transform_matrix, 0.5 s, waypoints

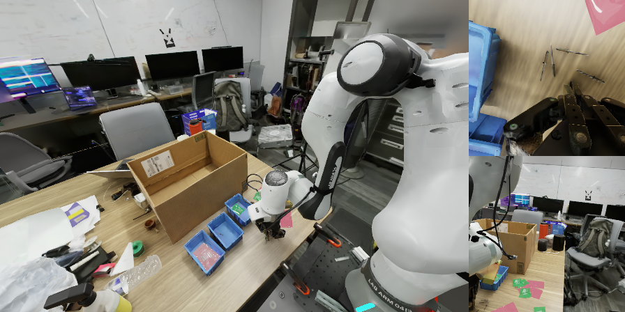R 341 70 15, 0 1 -100, -94 -34 -1, 3. Camera 99 395 738, 65 -47 -59, -62 -79 -5
matrix: 0.345 -0.939 0.001 0.341 -0.939 -0.345 0.014 0.070 -0.012 -0.006 -1.000 0.015; gripper: 0.003

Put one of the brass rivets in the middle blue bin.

matrix: 0.264 -0.964 -0.043 0.353 -0.886 -0.225 -0.406 0.084 0.381 0.146 -0.913 0.172; gripper: 0.000
